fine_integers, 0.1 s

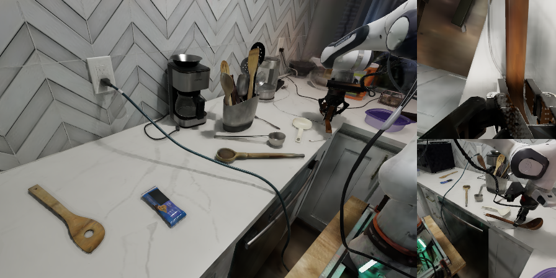R 400 -420 40, -14 22 -96, 90 42 -4, 20. Camera 77 617 468, 64 -55 -54, -62 -78 6
39953,-41953,3975,-15585,-24392,-1634,1983

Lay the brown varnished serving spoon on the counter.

41754,-42617,2179,-15701,-24440,-2142,13
